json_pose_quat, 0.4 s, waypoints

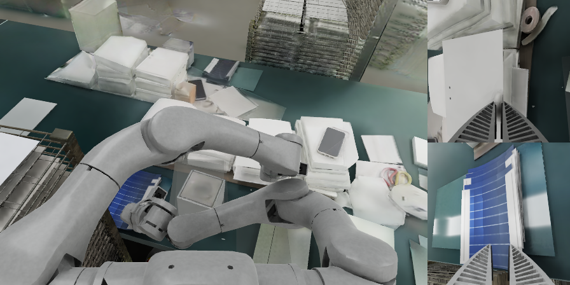R 390 250 63, 45 43 -79, -28 -77 -58, 25. L 534 -225 148, 56 -11 -82, -80 16 -57, 8. Camera -109 -4 982, 67 -3 -74, -1 -100 3
{"right": {"position": [0.390, 0.250, 0.063], "rotation": [0.272, -0.922, 0.206, -0.181], "gripper": 0.025}, "left": {"position": [0.534, -0.225, 0.148], "rotation": [0.193, -0.607, 0.735, -0.231], "gripper": 0.008}}

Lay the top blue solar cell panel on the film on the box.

{"right": {"position": [0.351, 0.230, 0.049], "rotation": [0.289, -0.890, 0.225, -0.271], "gripper": 0.026}, "left": {"position": [0.534, -0.226, 0.148], "gripper": 0.004}}
